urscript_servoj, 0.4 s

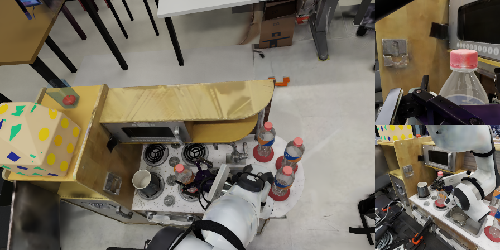R joints -24 58 1 -100 87 86 21, 611 39 243, 33 94 8, 94 -33 1, 84. Camera 308 -202 1141, 47 22 -85, 11 -97 -19
servoj([-0.4157, 1.0090, 0.0122, -1.7456, 1.5248, 1.4944, 0.3687])
rq_move(0)

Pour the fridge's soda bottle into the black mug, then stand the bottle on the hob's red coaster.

servoj([-0.4153, 1.1587, 0.0132, -1.6249, 1.5229, 1.4942, 0.3414])
